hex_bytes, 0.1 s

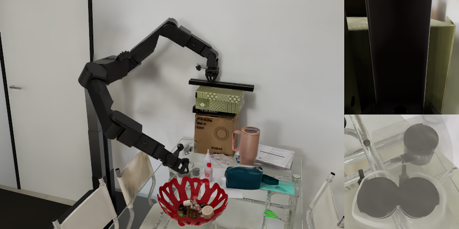R 44 886 1579, 50 71 50, 71 -1 -71, 99. L 250 528 2039, 0 100 3, 37 -3 93, 39. Camera 961, 0 34 94, 100 0 0

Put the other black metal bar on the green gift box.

7DB7FA88F8047F680500080580579880480580C987
